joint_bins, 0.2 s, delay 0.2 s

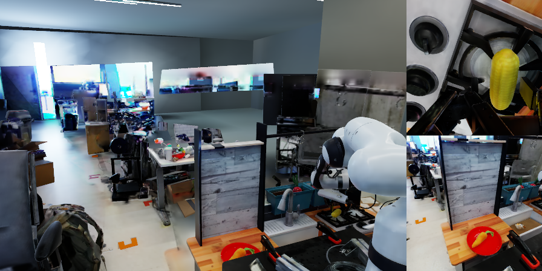R joints -27 82 -16 -58 12 150 29, 609 -487 58, 9 -24 -97, 92 40 -1, 55. Camera -351 598 763, 93 -30 -22, -31 -95 0

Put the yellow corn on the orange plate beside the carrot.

128 128 128 128 128 128 128 157
